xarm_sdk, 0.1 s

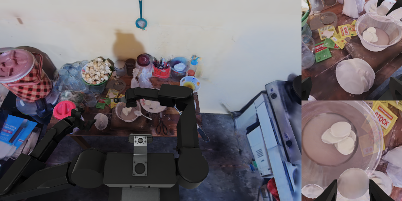R 477 92 158, 25 10 -96, 96 13 26, 40. L 341 331 228, 66 -49 -57, -59 -80 0, 99. Camera -131 -30 1219, 51 -1 -86, 1 -100 1
right.set_servo_cartesian([477.4, 91.8, 158.0, 165.1, -3.5, 98.7])
right.set_gripper_position(340)
left.set_servo_cartesian([341.0, 331.3, 228.1, -179.7, -55.0, -36.7])
left.set_gripper_position(844)

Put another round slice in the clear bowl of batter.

right.set_servo_cartesian([450.4, 128.9, 126.4, 168.2, -7.2, 102.4])
right.set_gripper_position(317)
left.set_servo_cartesian([340.9, 331.2, 228.0, -179.8, -55.0, -36.7])
